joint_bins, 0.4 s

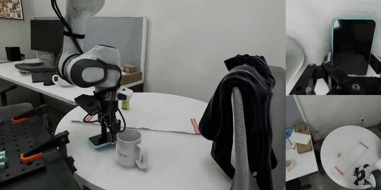R joints 4 42 -1 -145 3 187 2, 397 18 18, 0 0 -100, 2 100 -1, 71. Camera 100 -524 404, 61 72 -32, 77 -63 5

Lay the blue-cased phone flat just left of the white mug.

128 134 128 131 128 131 128 90
